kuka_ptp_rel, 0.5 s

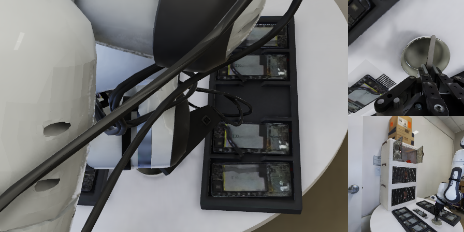R joints -31 41 16 -141 -25 184 -46, 449 -22 45, 12 17 -98, -79 62 1, 10. Camera 0 -207 864, 53 14 -83, 8 -99 -12

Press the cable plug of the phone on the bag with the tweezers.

PTP_REL {A1 1.21, A2 2.01, A3 -1.27, A4 1.10, A5 0.08, A6 1.16, A7 -0.37}
GRIP(0.0)
